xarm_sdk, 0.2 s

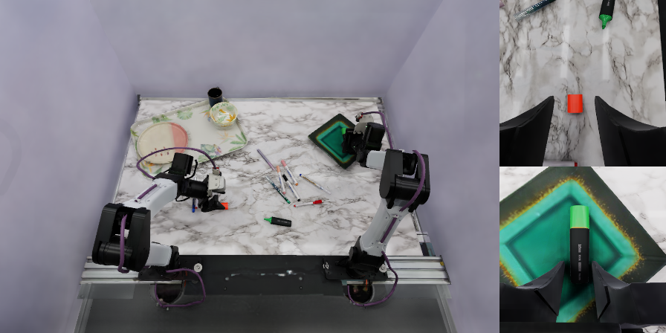R 489 -366 32, 83 2 -56, 2 -100 -1, 38. L 220 139 75, 4 -86 -50, -100 -6 2, 54. Camera -160 54 966, 50 -1 -87, 0 -100 1
right.set_servo_cartesian([489.3, -366.1, 31.5, -178.7, -55.9, 0.0])
right.set_gripper_position(387)
left.set_servo_cartesian([220.5, 138.5, 75.2, 178.1, -59.8, -85.2])
left.set_gripper_position(548)

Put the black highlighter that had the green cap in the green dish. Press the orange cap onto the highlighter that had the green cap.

right.set_servo_cartesian([491.0, -361.7, 97.6, -179.9, -58.1, 2.3])
right.set_gripper_position(397)
left.set_servo_cartesian([220.7, 138.5, 75.3, 178.3, -59.9, -85.3])
left.set_gripper_position(555)
